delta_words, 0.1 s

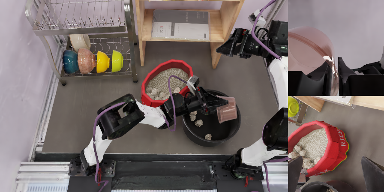R 297 675 573, -59 43 68, 78 53 34, 85. L 272 724 362, 95 -21 23, -23 -97 5, 6. Camera 950, -4 88 48, 100 4 0

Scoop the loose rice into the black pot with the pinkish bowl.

R right 0 L left 1 down 7 away 5 tipaway 1 ccw 2 tipleft 1 close 6
